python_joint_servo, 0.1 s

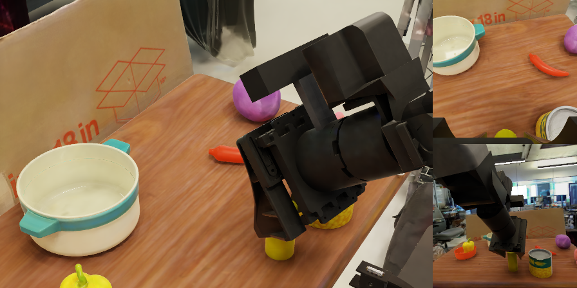R joints -11 105 56 8 0 0, 441 -84 45, 74 -14 -66, -19 -98 0, 50. Camera 198 367 494, 48 -66 -58, -81 -58 0
arm.servo_j([-0.188, 1.834, 0.982, 0.134, 0.002, 0.006])
arm.gripper.move(0.050)

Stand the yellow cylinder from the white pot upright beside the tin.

arm.servo_j([-0.188, 1.629, 0.965, -0.048, 0.002, 0.006])
